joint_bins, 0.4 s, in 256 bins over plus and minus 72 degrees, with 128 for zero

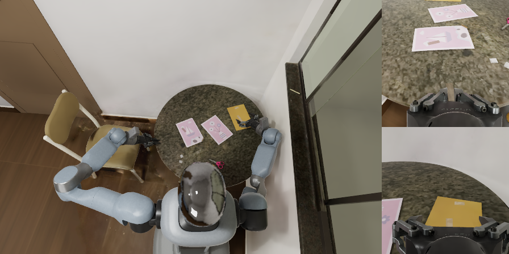R joints -39 76 52 76 -22 -27 -60, 658 -339 54, 76 38 -53, 45 -90 0, 103. L joints -5 -23 60 -87 -47 6 46, 481 211 37, 20 -68 -71, -96 -29 1, 13. Camera -109 46 1370, 46 -3 -89, -2 -100 2

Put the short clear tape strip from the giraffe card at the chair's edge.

128 128 128 128 128 128 128 255 132 126 126 135 132 122 132 0
